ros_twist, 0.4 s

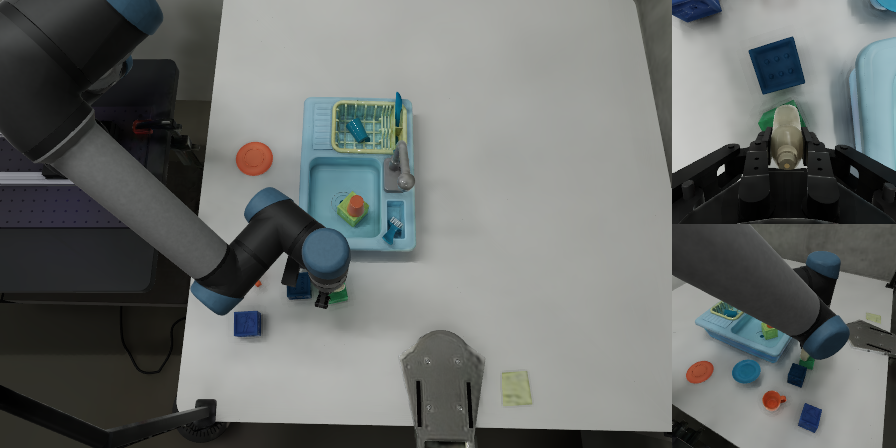R 574 -292 113, -1 0 -100, 21 98 0, 25. Camera 594 -456 1095, -1 29 -96, 100 2 0

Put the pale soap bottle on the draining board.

twist: {linear: {x: -0.009, y: 0.010, z: 0.157}, angular: {x: 0.00, y: 0.00, z: 0.03}}
gripper: {position: 0.000}
